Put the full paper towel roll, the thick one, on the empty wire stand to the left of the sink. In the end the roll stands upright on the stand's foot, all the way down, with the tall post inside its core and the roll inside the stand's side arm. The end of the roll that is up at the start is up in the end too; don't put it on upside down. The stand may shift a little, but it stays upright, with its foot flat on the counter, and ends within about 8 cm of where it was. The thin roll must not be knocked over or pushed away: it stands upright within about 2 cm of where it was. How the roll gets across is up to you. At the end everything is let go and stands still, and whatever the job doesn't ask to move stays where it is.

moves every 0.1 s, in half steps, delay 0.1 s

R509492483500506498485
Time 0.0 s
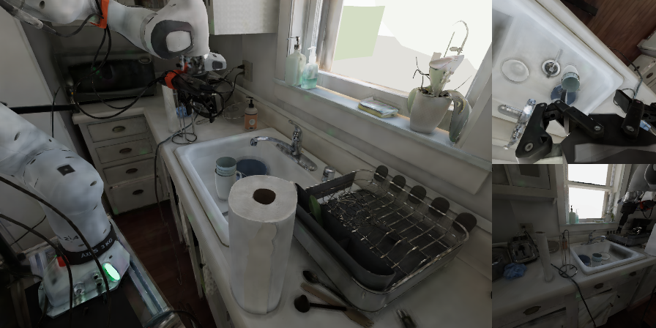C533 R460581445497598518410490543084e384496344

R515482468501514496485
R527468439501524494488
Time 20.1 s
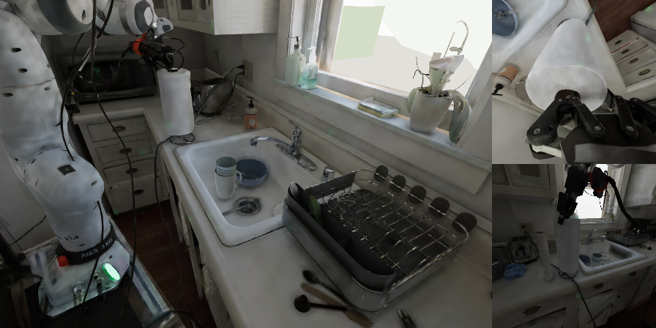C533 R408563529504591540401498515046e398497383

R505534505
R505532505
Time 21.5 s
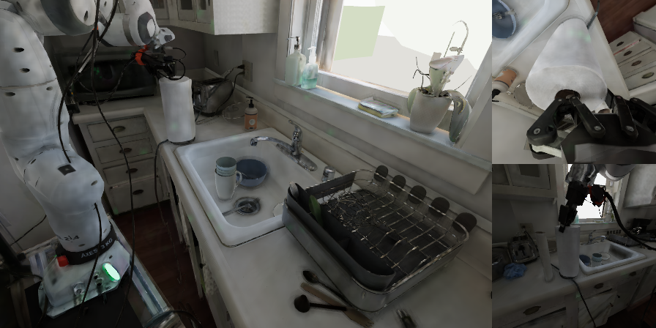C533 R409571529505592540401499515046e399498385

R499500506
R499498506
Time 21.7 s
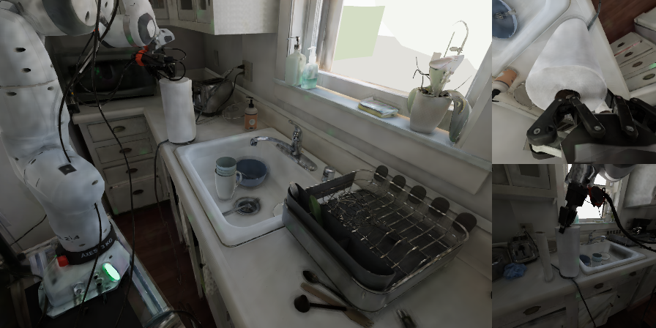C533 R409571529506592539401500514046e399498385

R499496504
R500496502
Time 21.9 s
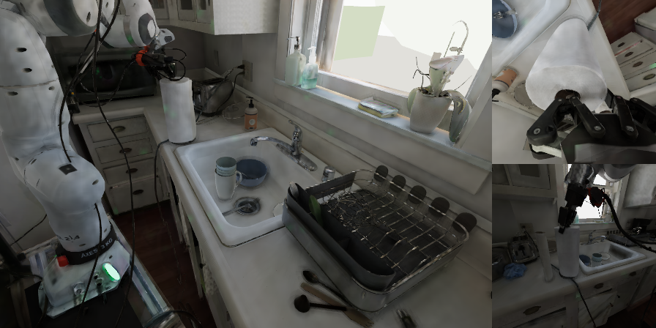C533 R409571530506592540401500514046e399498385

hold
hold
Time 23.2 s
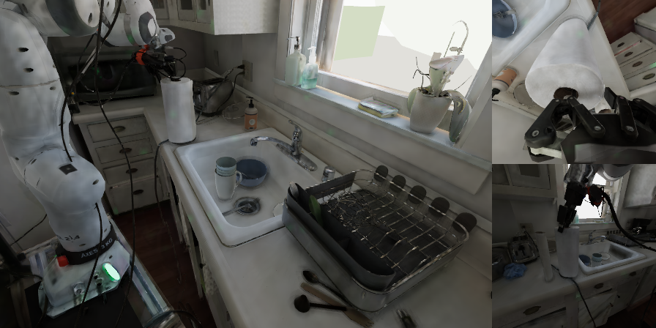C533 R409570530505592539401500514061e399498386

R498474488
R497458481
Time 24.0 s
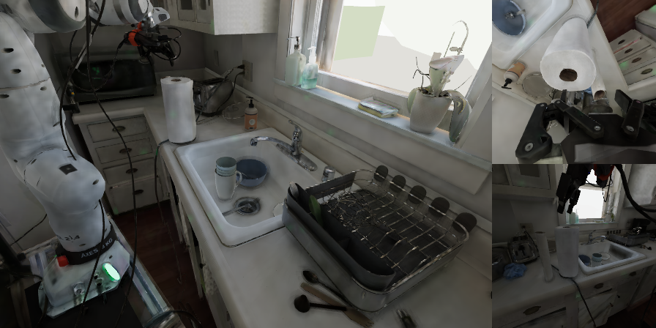C533 R409551526508591540401502516084e396497380

R496504485497496506500
R495512491497496506500
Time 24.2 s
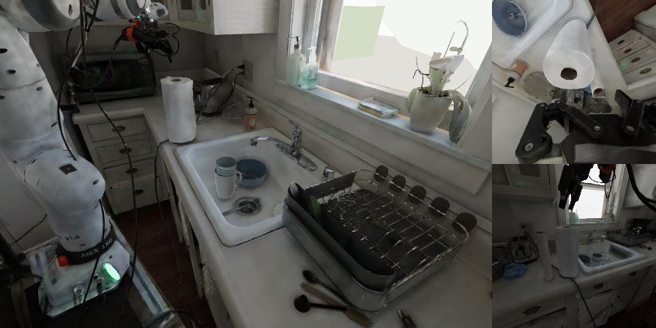C533 R409550525508591540401502516084e395496379

R497514493497496506500
R495514493499496506500
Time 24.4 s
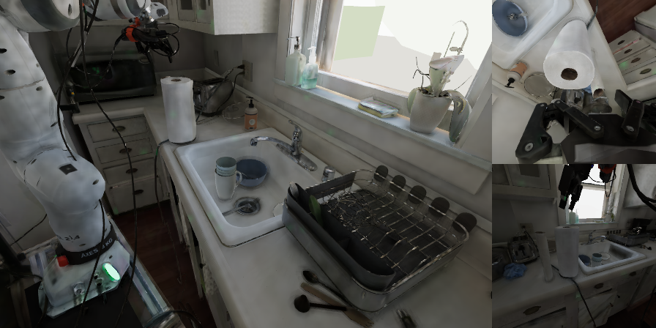C533 R409550525508592540401502516084e395496379

R497512495
R499510496
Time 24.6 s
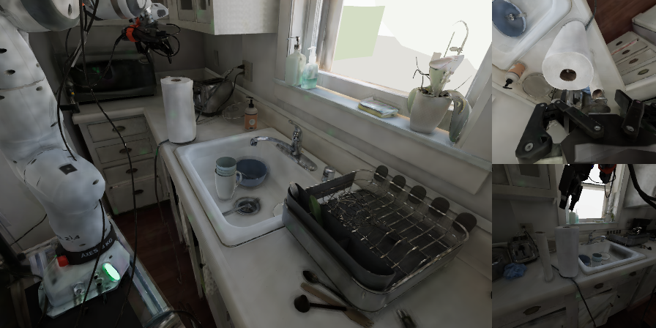C533 R408551524506592539401500515084e395496379

R501508496
R500504498
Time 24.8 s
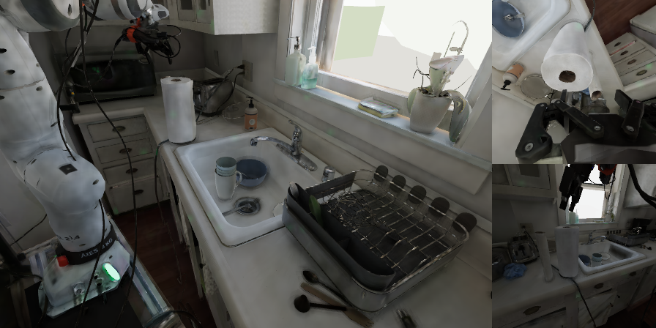C533 R408552524505592539401500514084e395496379

hold
hold
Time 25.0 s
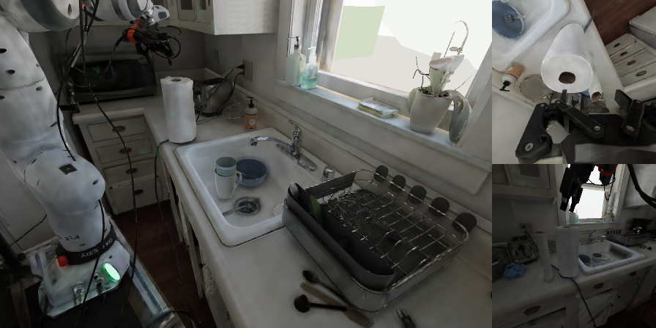C533 R408552524505592538401499514084e395496379

R502496500
R502496502
hold
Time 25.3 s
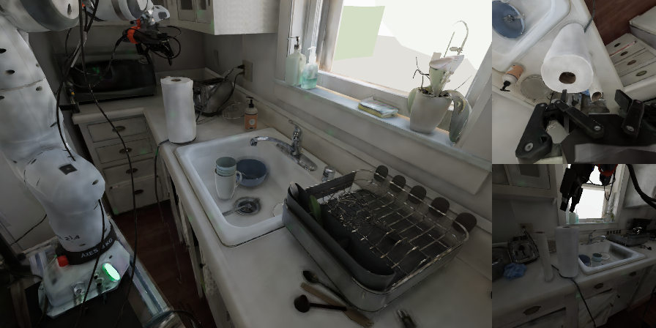C533 R408552524505592539401500514084e395496379

hold
hold
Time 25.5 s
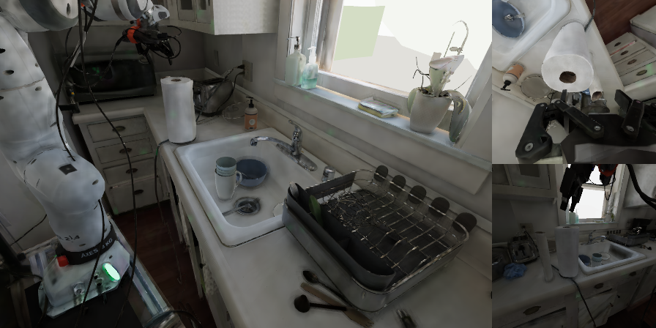C533 R409552524505592539401500514084e395496378

hold
hold
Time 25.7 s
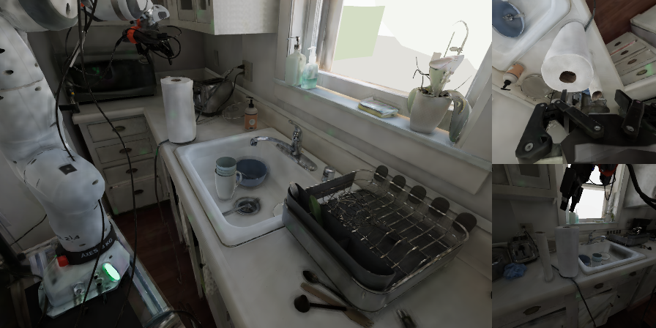C533 R409552524505592540401500514084e395496378

hold
hold
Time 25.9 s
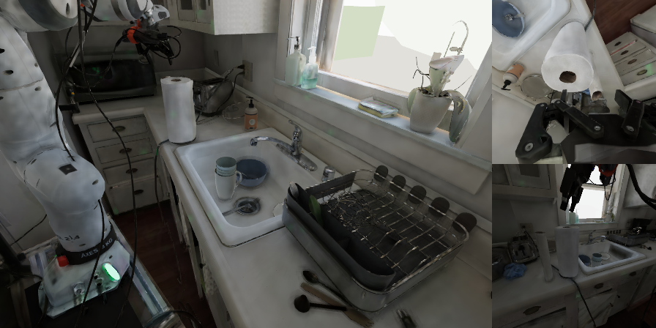C533 R409552524505592540401500514084e395496378

hold
hold
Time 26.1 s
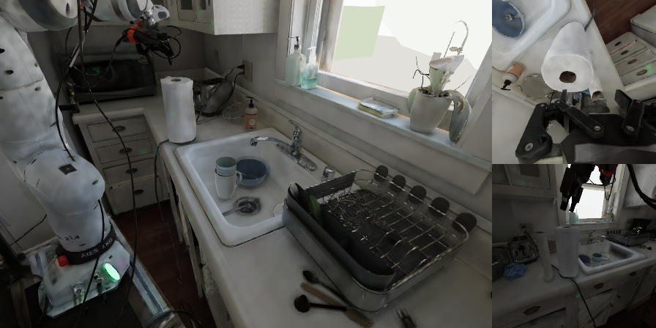C533 R408552524505592540401500514084e395496378

hold
hold
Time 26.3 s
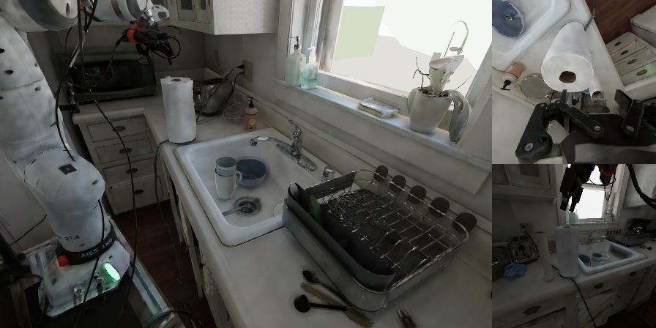C533 R408552524505592540401500514084e395496378

hold
hold
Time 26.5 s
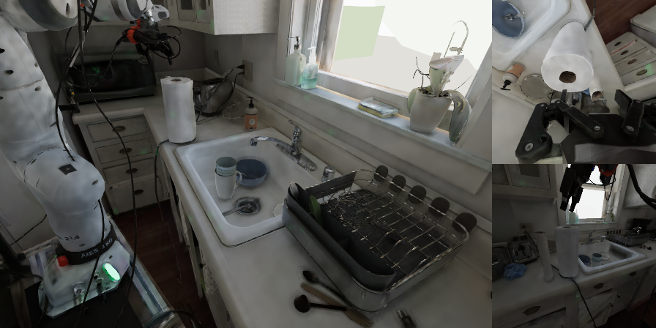C533 R408552524505592540401500514084e395496378

hold
hold
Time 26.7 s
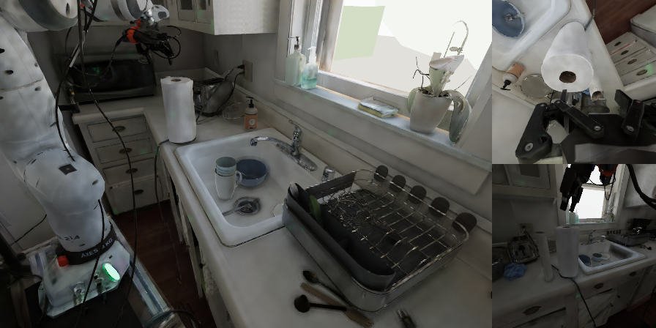C533 R408552524505592540401500514084e395496378

done
